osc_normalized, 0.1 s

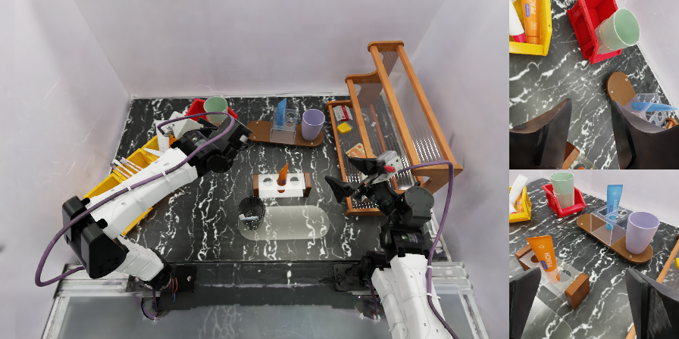R 245 -213 227, 80 60 5, 60 -80 -1, 90. L 335 145 245, 78 40 -48, 62 -55 55, 39. Camera -123 11 849, 51 2 -86, 0 -100 -2

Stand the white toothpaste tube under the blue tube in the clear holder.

[0.000, 0.000, 0.000, 0.000, 0.000, 0.000, -0.99, 0.037, 0.079, -0.019, -0.027, 0.036, 0.046, 0.13]
